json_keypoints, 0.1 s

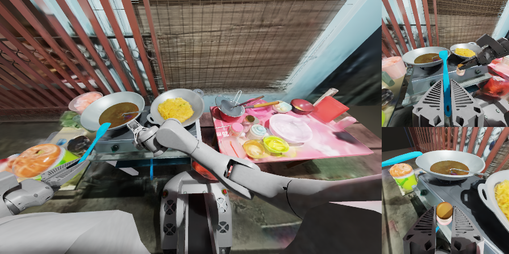R 389 322 81, 47 54 -70, 75 -66 -1, 51. L 223 488 171, 83 -25 -50, -29 -96 0, 20. Base. Head 0 54. Camera 55 23 619, 60 -1 -80, -3 -100 -1
{"right": {"points": [333.1, 257.2, 165.3, 362.1, 345.5, 81.5, 415.9, 298.6, 81.1]}, "left": {"points": [123.7, 518.4, 230.4, 217.3, 468.8, 170.5, 229.1, 507.5, 170.5]}, "base": [0.0, 0.0, 0.000], "head": [0.000, 0.937]}

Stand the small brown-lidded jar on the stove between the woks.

{"right": {"points": [367.0, 274.0, 162.2, 397.4, 359.1, 76.5, 447.5, 315.1, 76.4]}, "left": {"points": [123.7, 518.3, 230.5, 218.1, 471.2, 170.5, 228.3, 505.0, 170.5]}, "head": [0.000, 0.935]}
